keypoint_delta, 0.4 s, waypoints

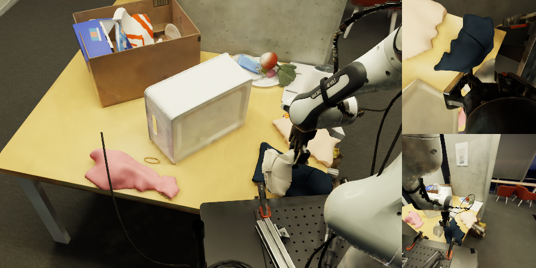R 303 978 777, -12 98 -14, 0 -14 -99, 55. Camera 1153, 0 74 67, 100 0 0

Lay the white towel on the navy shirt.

R556510484495493453502503533
